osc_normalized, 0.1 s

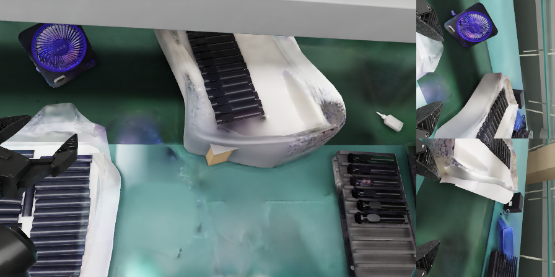R 405 -416 225, 77 38 -51, 40 -91 -7, 92. L 388 415 238, 80 -34 -49, -38 -92 1, 92. Camera 143 203 822, 35 -14 -93, -4 -99 13

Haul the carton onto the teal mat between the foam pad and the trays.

[0.022, 0.018, -0.017, 0.014, -0.004, 0.003, -1.00, 0.015, -0.030, -0.005, -0.024, -0.026, 0.005, -1.00]
